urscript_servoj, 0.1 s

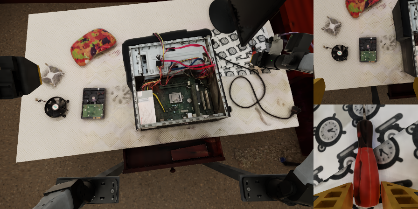R joints -16 146 89 -3 -16 -3, 535 -411 25, 55 13 -83, -8 -97 -21, 26. L joints 13 78 99 -84 5 11, 277 360 432, 45 2 -89, 2 -100 -1, 93. Camera 150 78 706, 24 -1 -97, -1 -100 0
servoj([-0.2752, 2.5411, 1.5569, -0.0466, -0.2769, -0.0449]) # right
rq_move(185) # right
servoj([0.2243, 1.3642, 1.7202, -1.4629, 0.0866, 0.1949]) # left
rq_move(0) # left

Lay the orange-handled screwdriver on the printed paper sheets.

servoj([-0.2758, 2.5430, 1.5619, -0.0637, -0.2744, -0.0467]) # right
rq_move(144) # right
